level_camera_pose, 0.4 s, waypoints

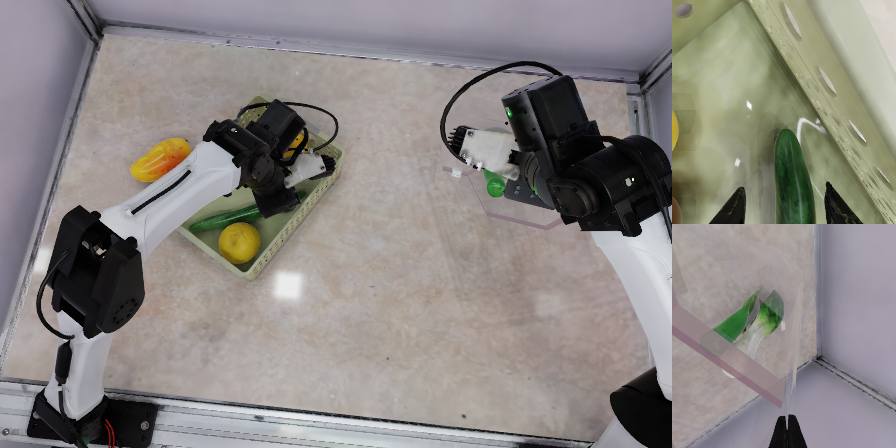R 268 623 312, 18 80 57, 21 -60 78, 1. L -83 880 348, 19 98 8, 36 1 -93, 48. Camera 920, 1 95 32, 100 -1 0
R567656328518580557521440578001 L479720337519598508536501407048

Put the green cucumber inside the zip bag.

R567656328518580557521440578000 L481724336521597507535499406043
